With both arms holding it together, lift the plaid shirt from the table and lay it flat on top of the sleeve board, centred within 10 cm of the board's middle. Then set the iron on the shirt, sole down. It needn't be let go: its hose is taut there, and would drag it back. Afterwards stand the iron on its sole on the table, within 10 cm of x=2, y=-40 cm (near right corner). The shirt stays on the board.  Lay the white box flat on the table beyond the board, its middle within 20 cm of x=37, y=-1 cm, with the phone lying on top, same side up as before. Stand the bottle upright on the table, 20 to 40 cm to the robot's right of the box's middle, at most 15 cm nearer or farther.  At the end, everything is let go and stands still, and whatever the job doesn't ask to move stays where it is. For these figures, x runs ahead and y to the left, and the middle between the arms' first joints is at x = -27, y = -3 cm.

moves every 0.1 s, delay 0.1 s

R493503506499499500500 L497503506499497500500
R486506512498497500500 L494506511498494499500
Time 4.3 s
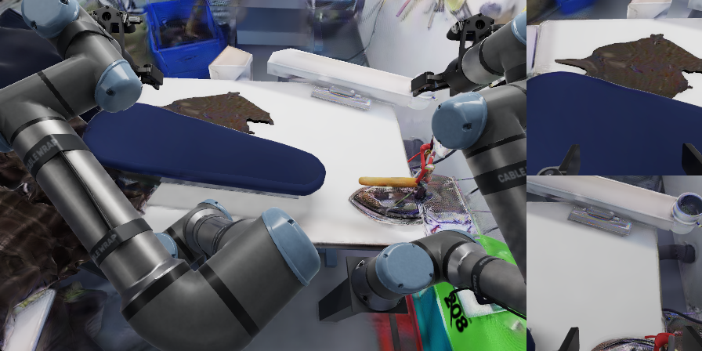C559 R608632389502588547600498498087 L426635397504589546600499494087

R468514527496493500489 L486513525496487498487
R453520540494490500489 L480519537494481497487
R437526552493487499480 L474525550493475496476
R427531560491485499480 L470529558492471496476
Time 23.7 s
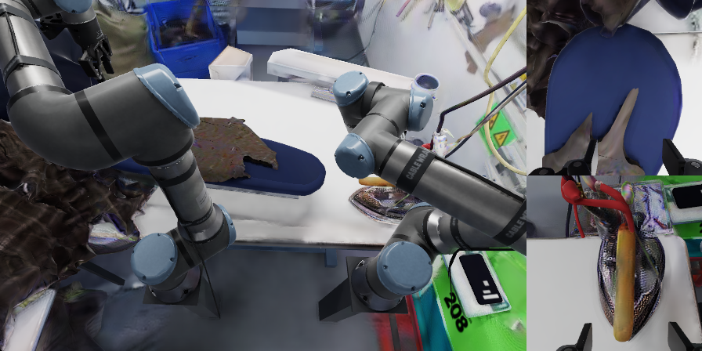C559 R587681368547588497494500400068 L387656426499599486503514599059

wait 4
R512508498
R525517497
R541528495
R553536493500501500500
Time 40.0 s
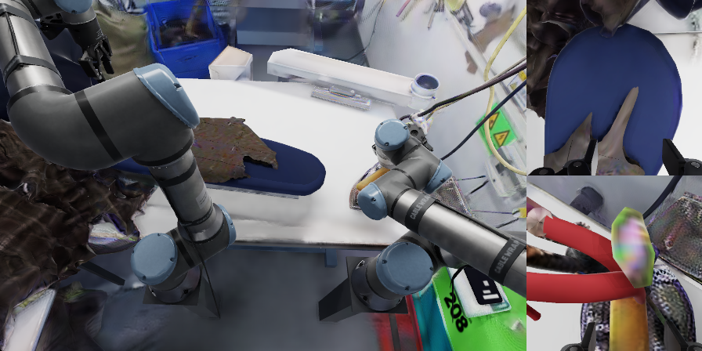C559 R610706381540588526554500416062 L387656426499599486503514599059

R474442483
R475433474497494501500
R479428466495489502500
R495440455491478505500
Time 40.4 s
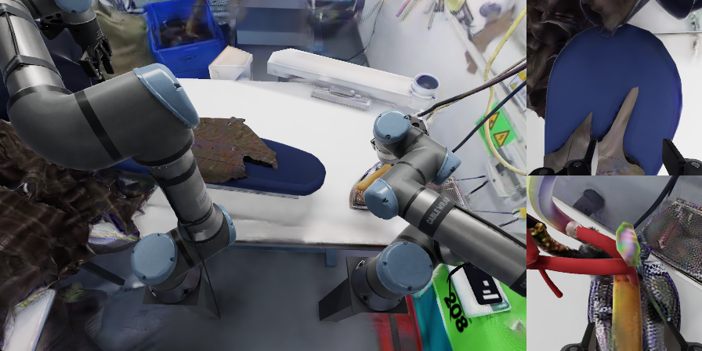C559 R604692376539589525556500417062 L387656426499599486503514599059

R511453445487469507500
R526468439484461508500
R535478436482456509500
R540484435481453510500
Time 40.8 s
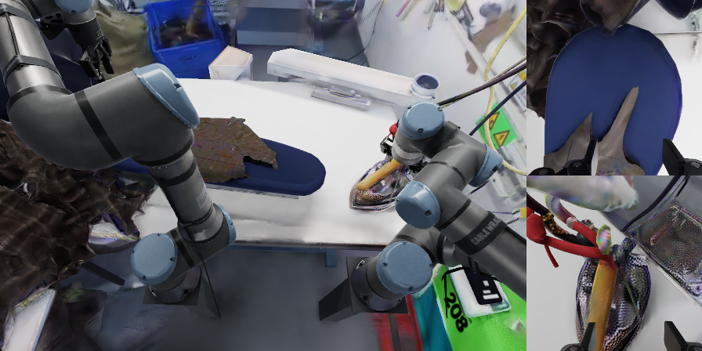C559 R608681364527593523575494435062 L387656426499599486503514599059

R541487434481452510500
R542489434481451511500
R543490433481450511500
R546493432481448510500
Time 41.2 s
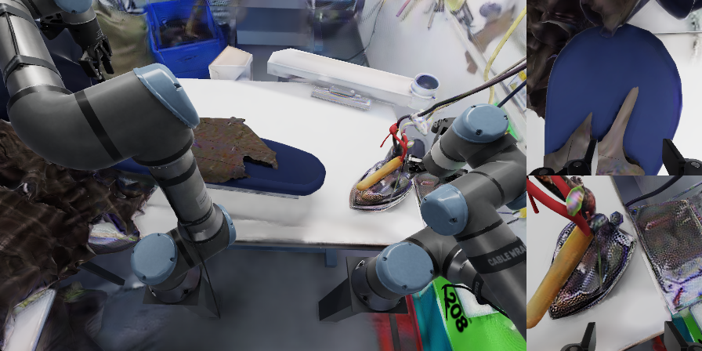C559 R618679350514598515594492466062 L387656426499599486503514599059

R549497430481445509500
R554504428483442507500
R558511426484439505500
R562521426486436503495
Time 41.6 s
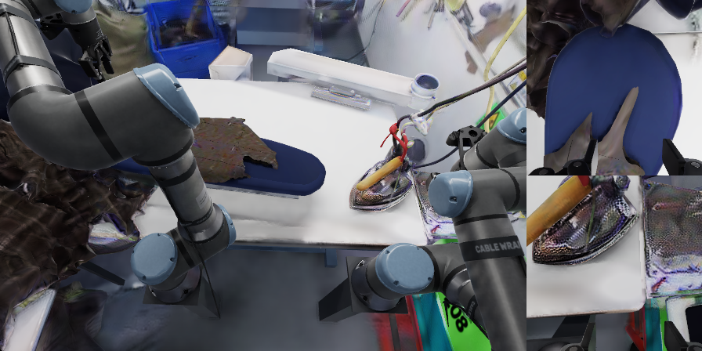C559 R628678338506600506600494501062 L387656426499599486503514599059

R565529425488434501495
R568536425489431499493
R571542424491429498490
R573547423491428497500
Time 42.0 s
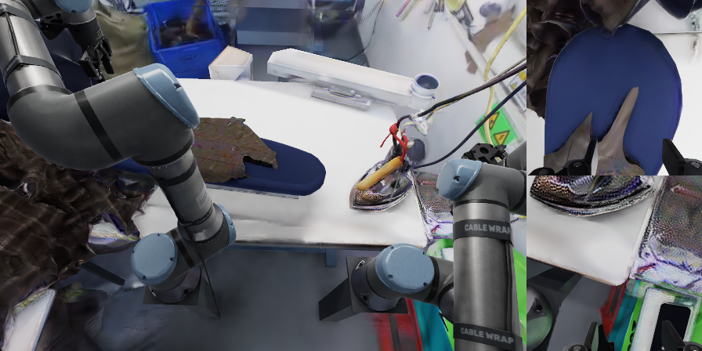C559 R639682327504600501592496538057 L387656426499599486503514599059

R575550421492427496500
R576553420492426495500
R577554419493425495500
R578556418493424495500
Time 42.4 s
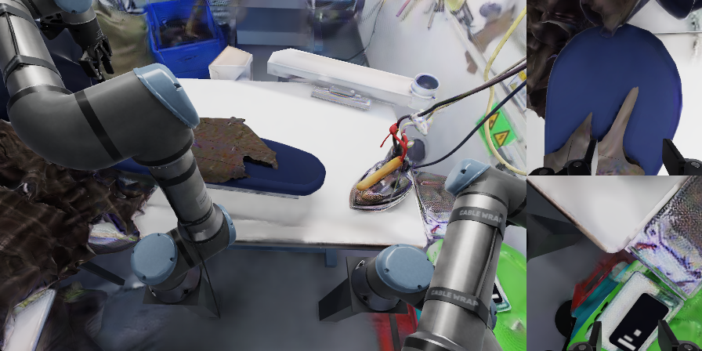C559 R652689316507600499569496573052 L387656426499599486503514599059

R578557417493423494500
R573554421493427494500
R568551425494432495500
R555542437495444495500
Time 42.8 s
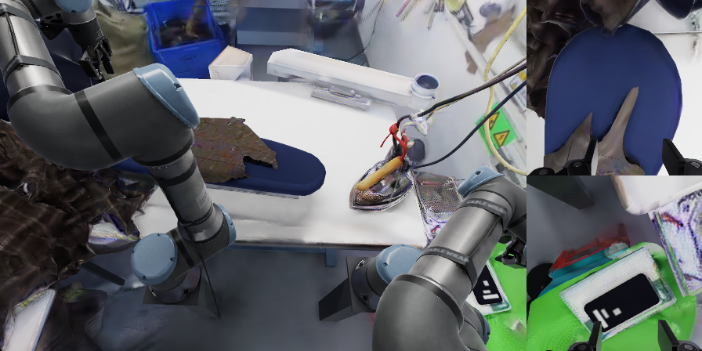C559 R666698305511599500532497595052 L387656426499599486503514599059

R541534449496457496500
R528525462497469497500
R516516475498481498500
R508509486498490499500
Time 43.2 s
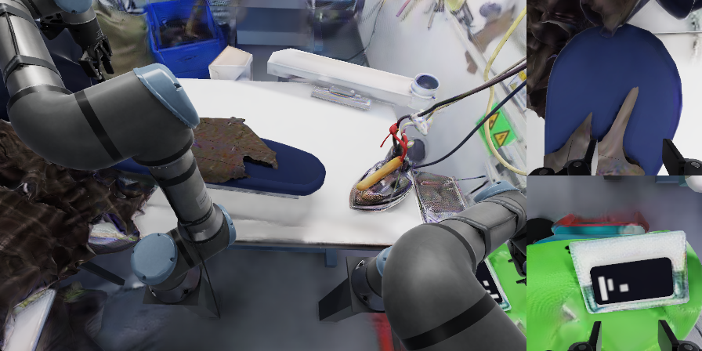C559 R676705295514599501499499600052 L387656426499599486503514599059

R503505493499495500500
R501503496
R500502498
hold
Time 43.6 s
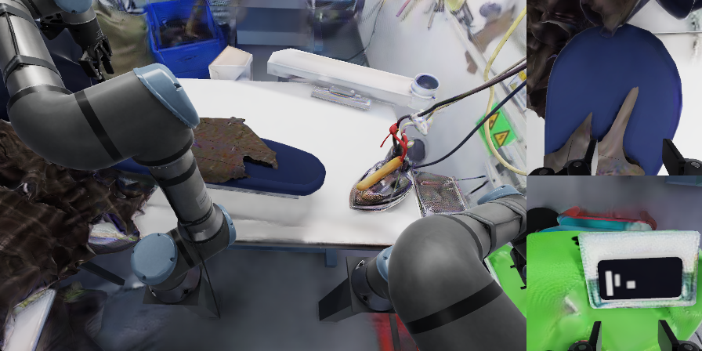C559 R677706293514599501495500600052 L387656426499599486503514599059

hold
hold
R499499501
R499499501
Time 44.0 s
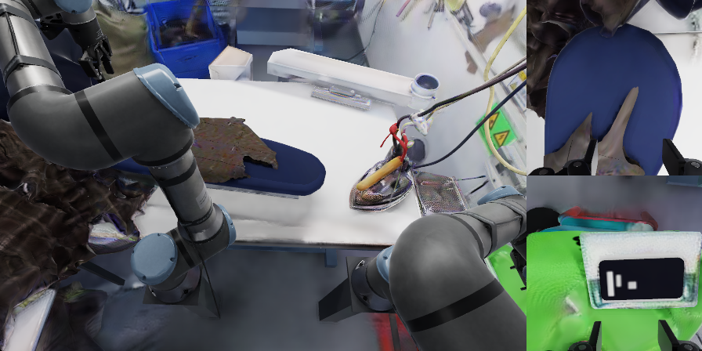C559 R677707293514599501495500600052 L387656426499599486503514599059

hold
hold
hold
hold
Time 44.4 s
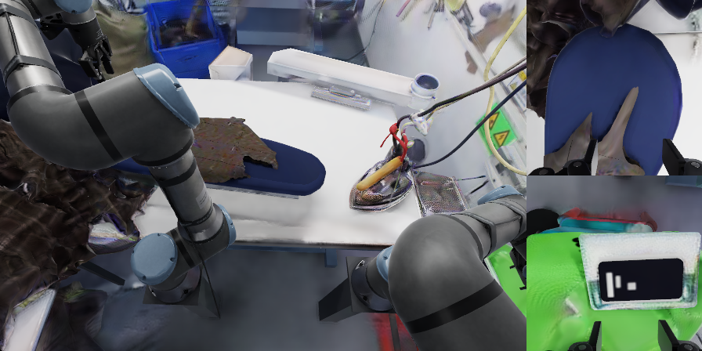C559 R676706293514599501495500600052 L387656426499599486503514599059

hold
R512513499
R524525499
R539542497
R550555496500499500500
R557564495
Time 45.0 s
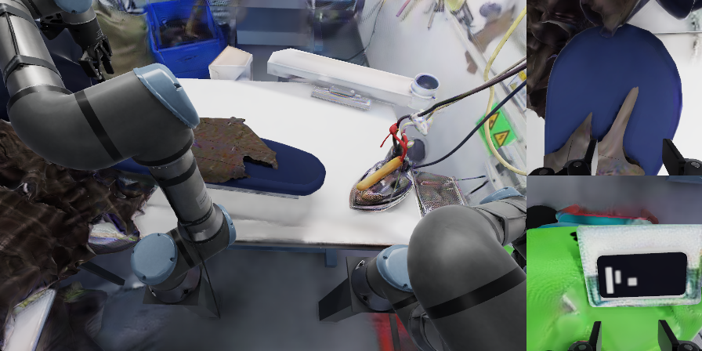C559 R683713293514599501495500600052 L387656426499599486503514599059

R560569495500498500500
R553570495
R545569496
R533566497
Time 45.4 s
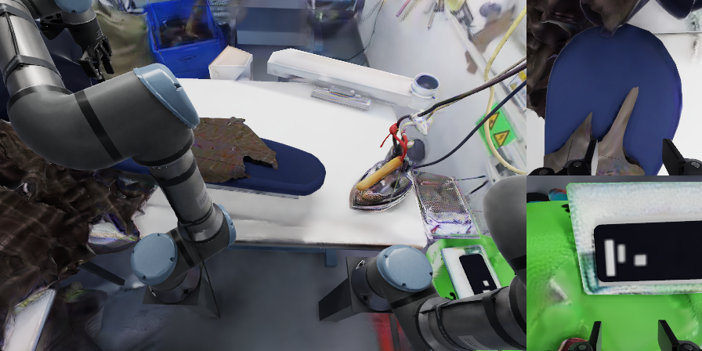C559 R696729292514599501494500600052 L387656426499599486503514599059

R523563498
R515554499
R510545499
R506537499
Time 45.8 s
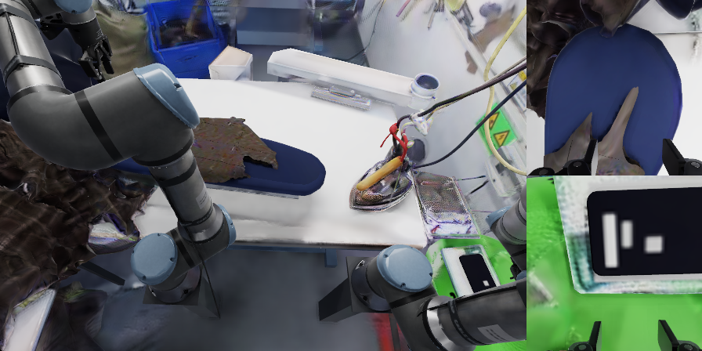C559 R702743292514599501493500600052 L387656426499599486503514599059

R503532499
R496523496500502500500
R489516494500505500500
R482510491500507500500
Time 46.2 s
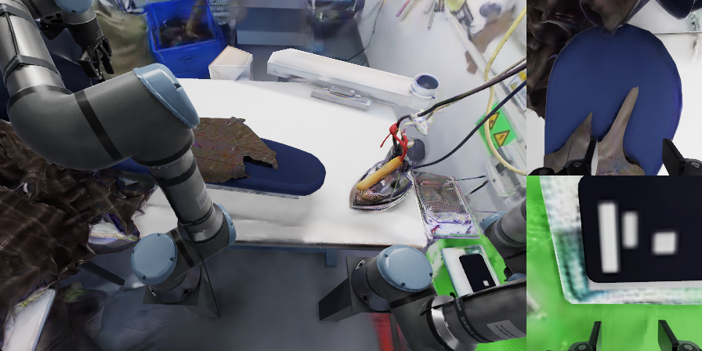C559 R702750292514599501494500600052 L387656426499599486503514599059

R479506490500509500500
R477503489500510500500
R477501489500511500500
R477500488500512500500
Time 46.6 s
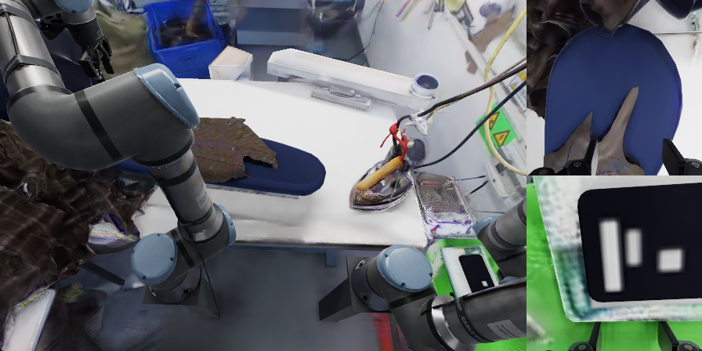C559 R698751290514599500501500600052 L387656426499599486503514599059

R477500487500513500500
R482500490500510500500
R488500493500507500500
R494489495500504500500
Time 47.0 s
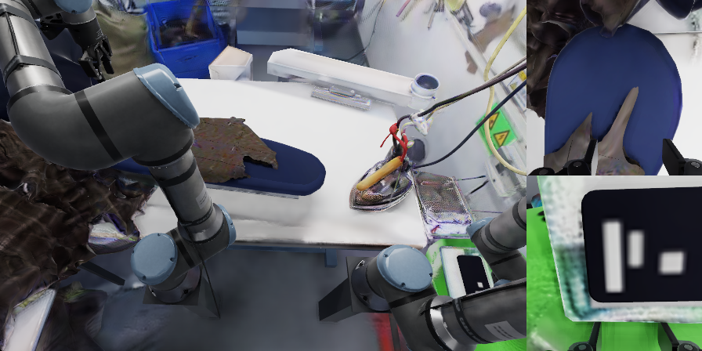C559 R693751287514599499511500599052 L387656426499599486503514599059

R498478497
R498464497500502501500
R498453498500503501500
R482448498501510503500
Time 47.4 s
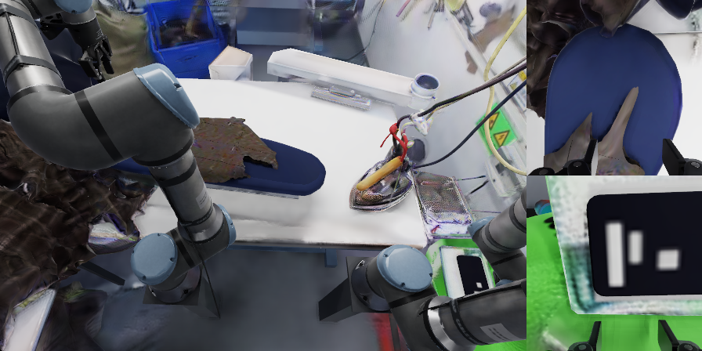C559 R692745287514599499513500599052 L387656426499599486503514599059

R466446498502517506500
R448448498503524508500
R435451498503529510500
R432457498503529510500
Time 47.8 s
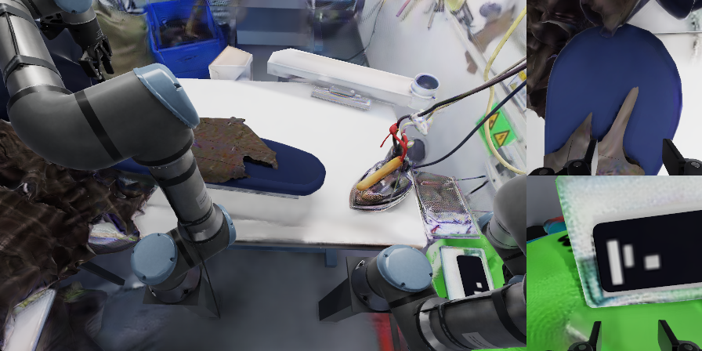C559 R684732286508600499527499596052 L387656426499599486503514599059

R434462498503528510500
R451473499502520507500
R467483499501513505500
R481491499501507503500
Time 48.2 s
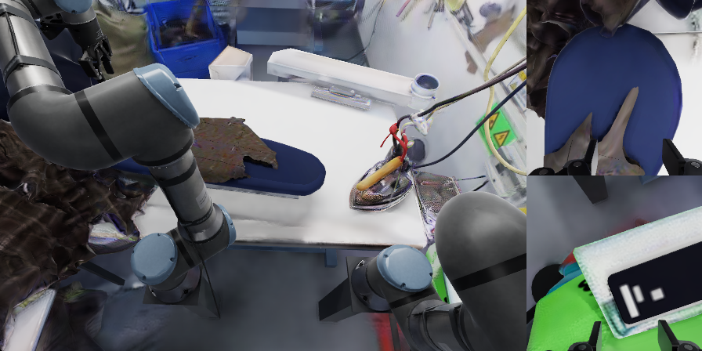C559 R670724285501600500547500588052 L387656426499599486503514599059

R490496500500504501500
R495499500
R497500500
hold
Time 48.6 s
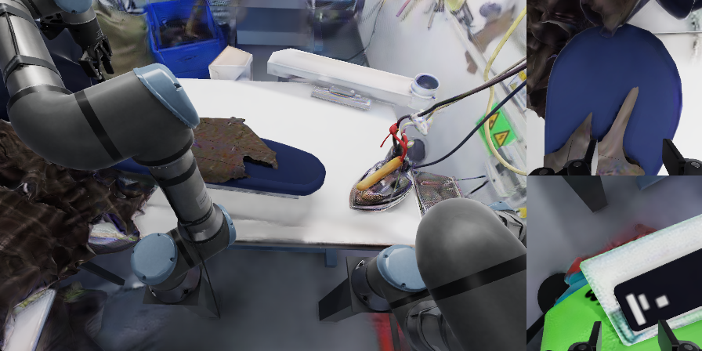C559 R668722285500600500550500587052 L387656426499599486503514599059

hold
hold
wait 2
R494502494507497497500
R486504488514495494500
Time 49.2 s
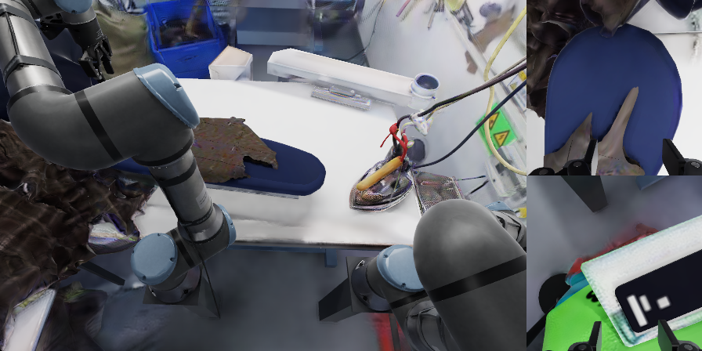C559 R667723285500600500550500587052 L387656426499599486503514599059

R474507478525492488500
R464509471534490484500
R456510465541488480500
R451510462545487477500
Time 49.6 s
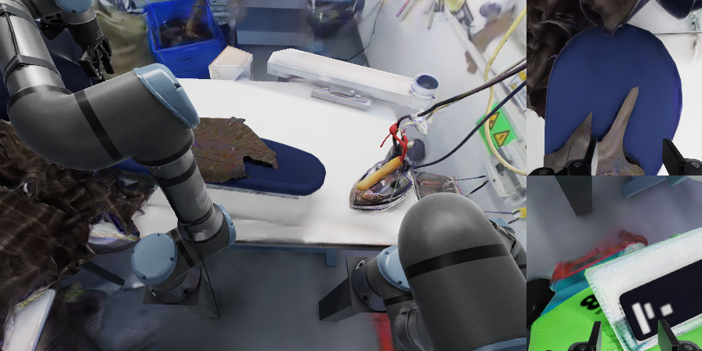C559 R661725279507597523543477587052 L387656426499599486503514599059

R454514464547488475500
R459517467548490474500
R471525475550495473500
R482533481552499473500
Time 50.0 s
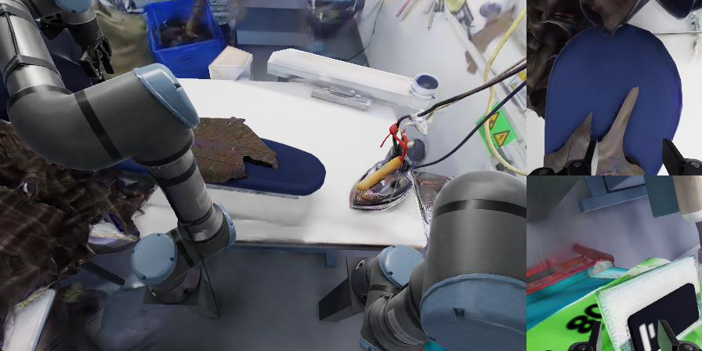C559 R650729271515580558528440575052 L387656426499599486503514599059

R491540487554503474500
R497545491554506475500
R502546494551507478500
R505545497548508480500
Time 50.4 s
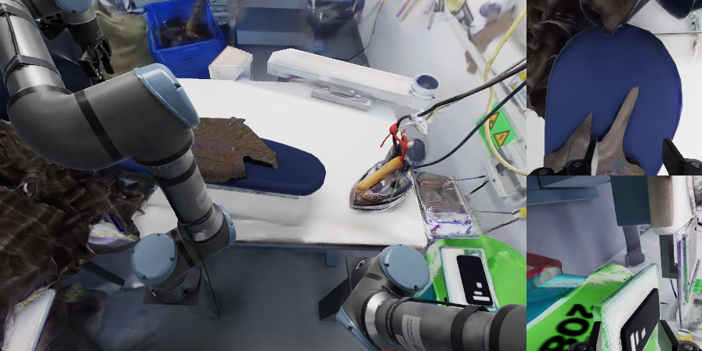C559 R647738269527541587513409539052 L387656426499599486503514599059

R512539504539509483500
R518533512532510486500
R520523518522509491500
R519515522514507494500
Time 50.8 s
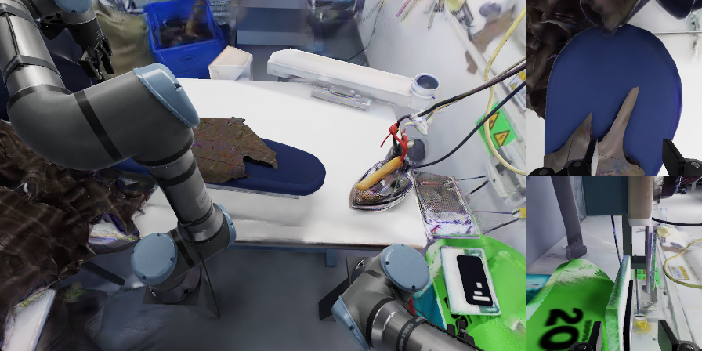C559 R650747270536507593503400506052 L387656426499599486503514599059

R518509525507504497500
R516505526504502499500
R515503527
R514501528
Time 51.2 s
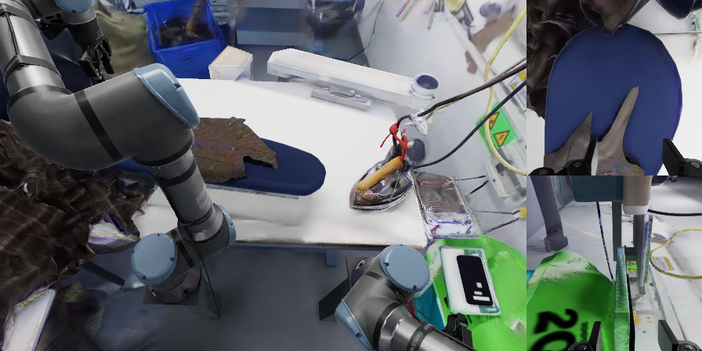C559 R654749276539500592501400500052 L387656426499599486503514599059

R510501521
R507500514
R504500508500501500460
R502500504500501500460
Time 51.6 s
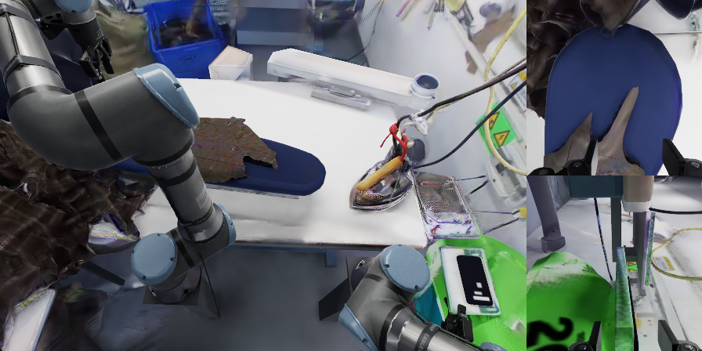C559 R656749281539500592501400500052 L387656426499599486503514599059

R501500502500501500460
hold
R500500500500500500461
R500500499500500500477
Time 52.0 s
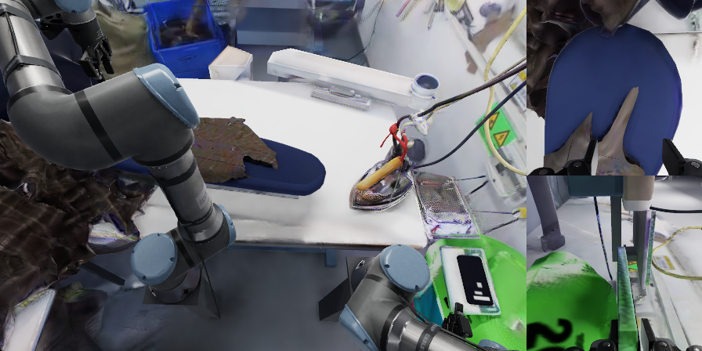C559 R656749282540500592501400500015 L387656426499599486503514599059

R500500499500500500485
R500500499500500500485
R500500499500500500485
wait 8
R498489498
R496478495
R494466493
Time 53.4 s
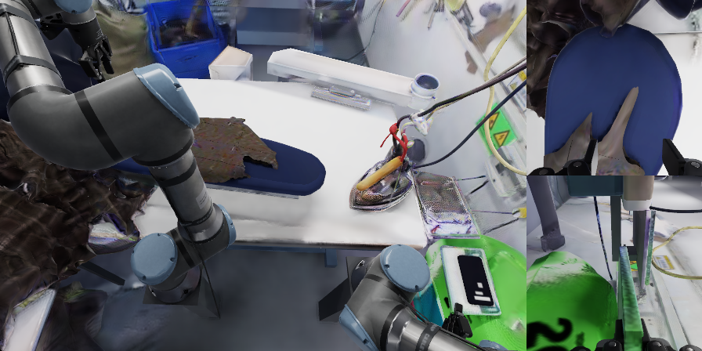C559 R656748281540500592501400500015 L387656426499599486503514599059

R492458491
R489450497500498500490
R487445503500496500490
R483434516500492500490
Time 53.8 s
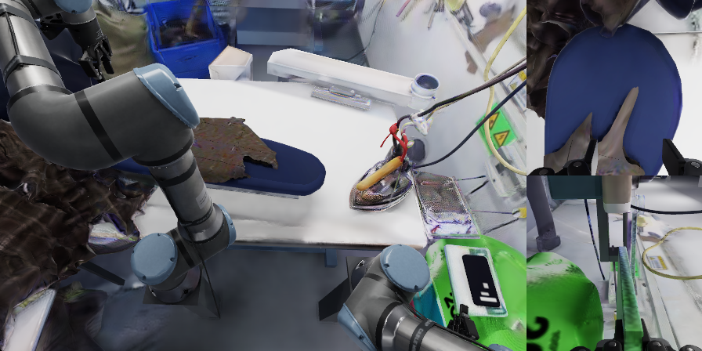C559 R654738280539500592501400500015 L387656426499599486503514599059

R480425528500489500490
R477417537500486500490
R475413544500484500490
R471411547500480499490
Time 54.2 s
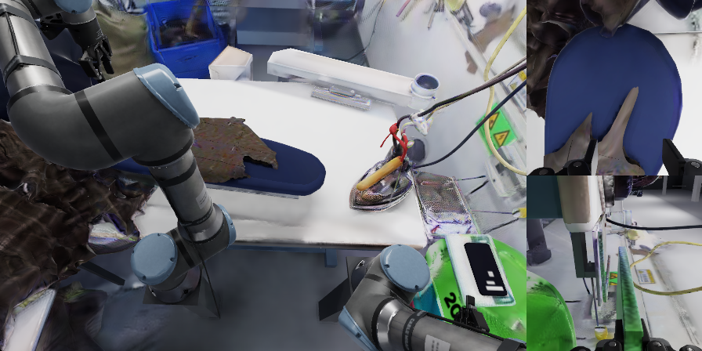C559 R649719286530500595501400500015 L387656426499599486503514599059

R467411549500477499490
R460417549500470499490
R455423548500465500490
R450434544500461500490
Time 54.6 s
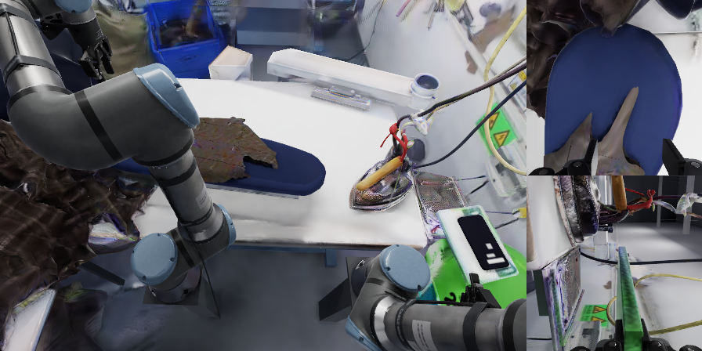C559 R641699298510500600500400500015 L387656426499599486503514599059

R449443540500458500490
R448450536500456500490
R448455534500456500490
R448458532500455500490
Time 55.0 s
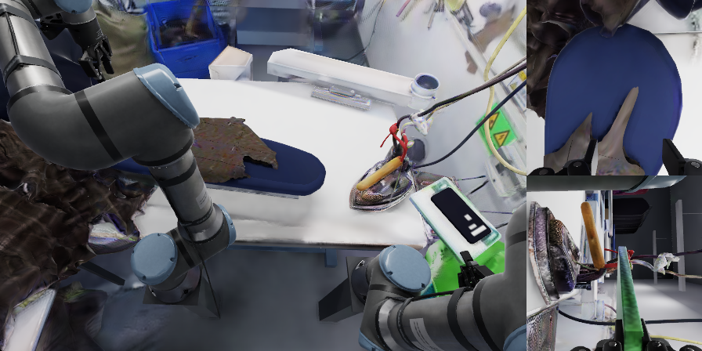C559 R629685307475500597501400500015 L387656426499599486503514599059

R448459531500455500490
R446462530500455500490
R444464530500455500490
R439469530500455499490
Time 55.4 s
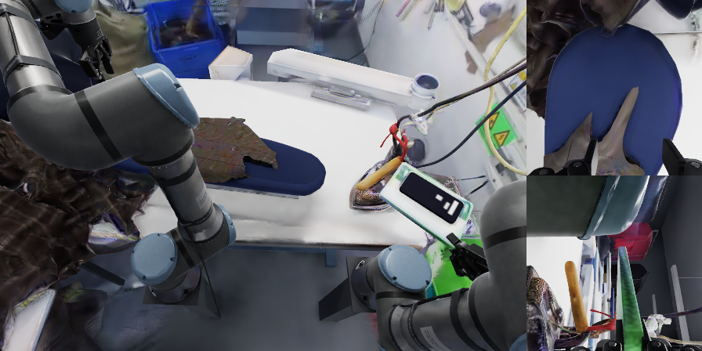C559 R616676314441500581501400500015 L387656426499599486503514599059

R434474530500455499490
R428481529500455499490
R423486529500455500490
R420491525500456500490
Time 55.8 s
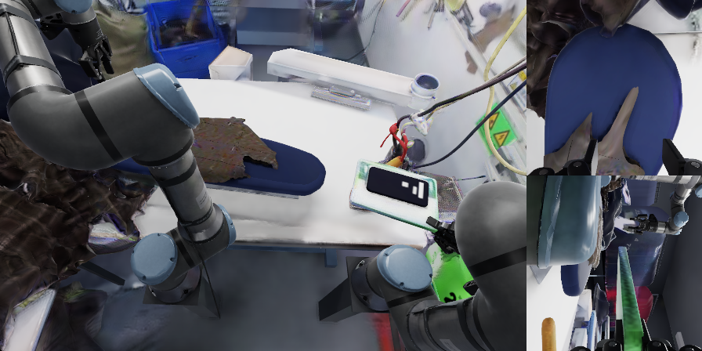C559 R600670322415500553500400500015 L387656426499599486503514599059

R419494521500456500490
R419496515500456500490
R420497510500455500490
R421498504499455500490
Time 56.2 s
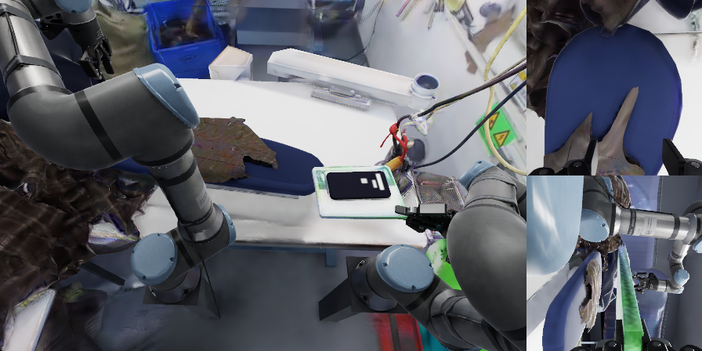C559 R580668327402500519500400500015 L387656426499599486503514599059

R422499501499455500490
R423499498499455500490
R424500497500455500490
R423500499500455500490
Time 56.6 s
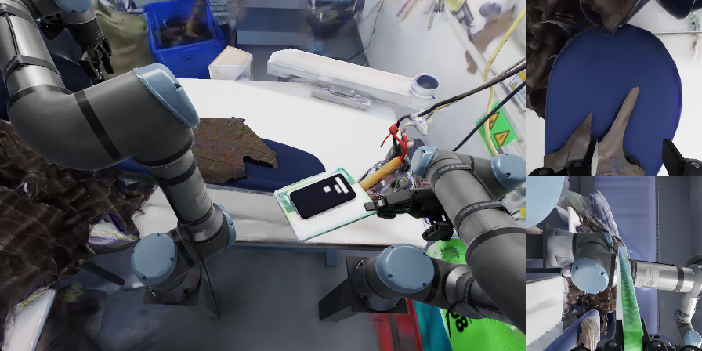C559 R562668327402500481500400501015 L387656426499599486503514599059

R423500502500455500490
R420500518500459500490
R419500533500462500490
R423500555500471500490
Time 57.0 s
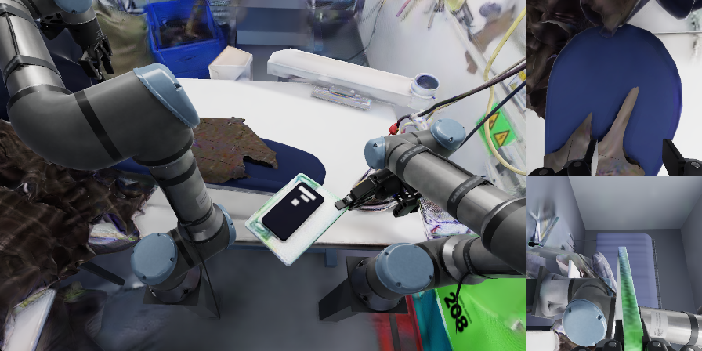C559 R544668329415500447500400500015 L387656426499599486503514599059

R428501572500479500490
R435501585500488500490
R441502594500493500490
R445502599500497500490
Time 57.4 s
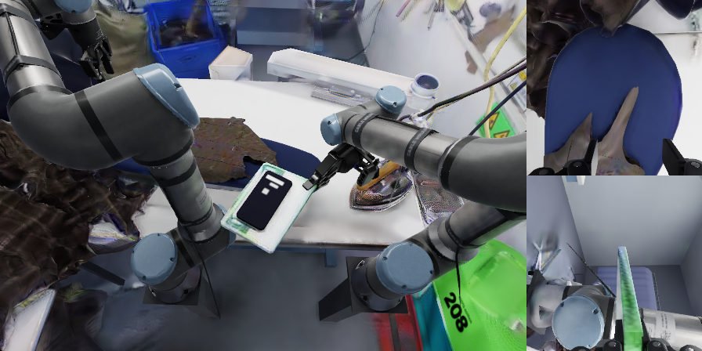C559 R526668346425500434500400500016 L387656426499599486503514599059

R448502602
R451502604
R454502605
R468502607500503500490
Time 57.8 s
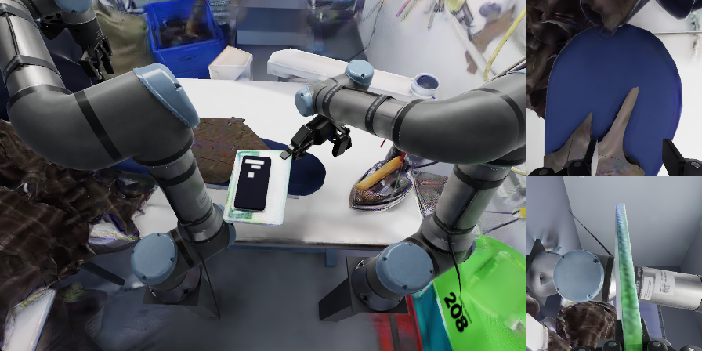C559 R513668370426500433500400500016 L387656426499599486503514599059

R482503609500505500490
R509505606500508500490
R531507602500511500490
R555508592500513500490
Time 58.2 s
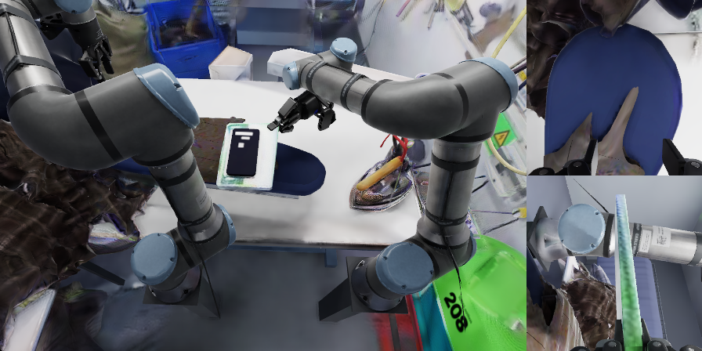C559 R509669396423500437500400500015 L387656426499599486503514599059

R571509583500514500490
R583509576500515500490
R589510571500516500490
R591513568500516500490
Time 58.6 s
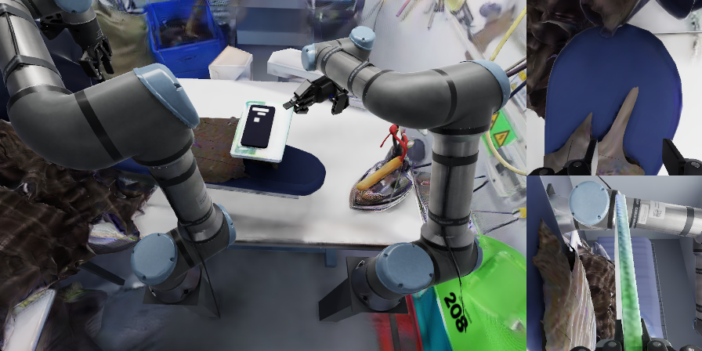C559 R525671416416500446500400500015 L387656426499599486503514599059

R592517566500516499490
R583530558501514498490
R574541551501512497490
R557555539501508496490
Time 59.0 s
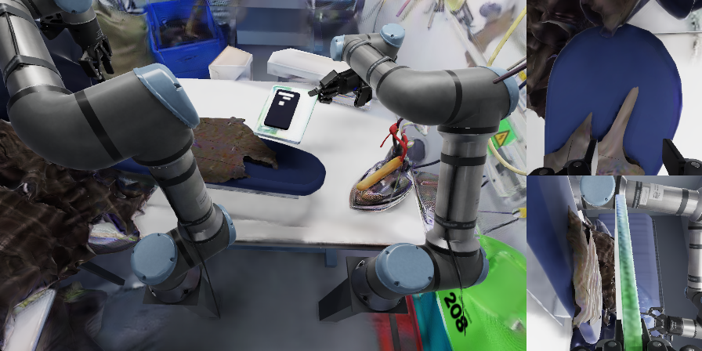C559 R546676433409501458499400500015 L387656426499599486503514599059

R543565530501506494490
R529572520501503494490
R519577514502501493490
R513580509502500493490
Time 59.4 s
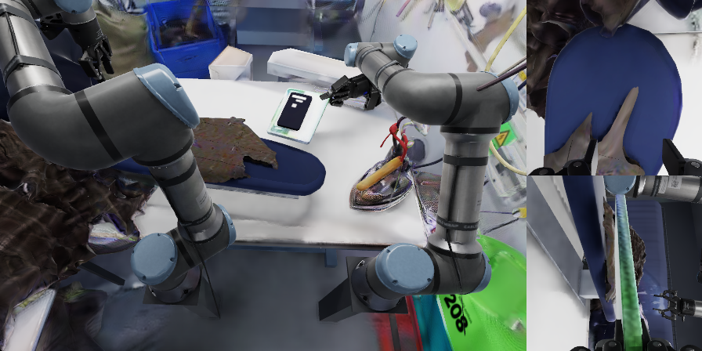C559 R555692440408506462494400499015 L387656426499599486503514599059

R509582506502499492490
R506574504501499493490
R505566503501499494490
R503552502500500495490
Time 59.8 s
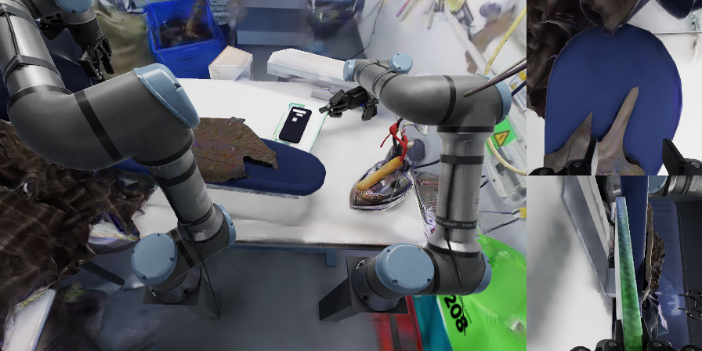C559 R557710442409512461488401497015 L387656426499599486503514599059

R502541501500500496490
R501533500500500496490
R501528500500500497490
R500520500
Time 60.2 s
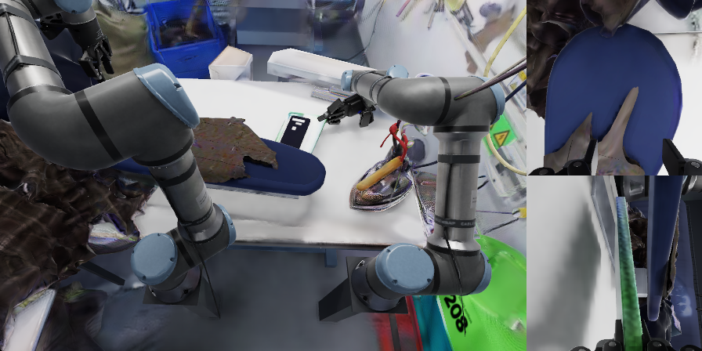C559 R558720442409515461485401496015 L387656426499599486503514599059

R500513500
R500508499
R500504499
R500502499
